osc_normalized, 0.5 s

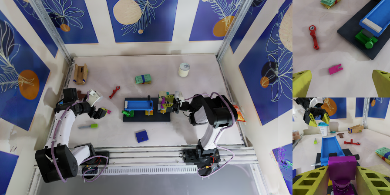R 281 -115 127, 27 96 -2, 96 -27 -4, 34. L 260 249 142, 47 -55 -69, -75 -66 1, 85. Camera -169 -15 949, 51 1 -86, -2 -100 -2

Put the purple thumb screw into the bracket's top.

[0.002, -0.001, 0.003, 0.000, -0.005, -0.003, 1.00, 0.000, 0.000, 0.000, 0.000, 0.000, 0.000, -0.84]
